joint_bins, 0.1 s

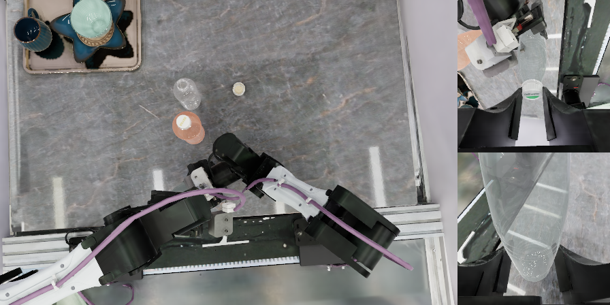R joints 49 101 39 25 -61 -33, 133 57 72, -40 87 -29, 91 41 -1, 61. L joints -67 82 87 -81 -1 29, 116 82 223, 11 -22 -97, -99 9 -13, 30. Camera 171 -45 931, 6 0 -100, -8 -100 -1

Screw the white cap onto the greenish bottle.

128 128 128 128 128 128 62 126 127 126 128 128 141 0
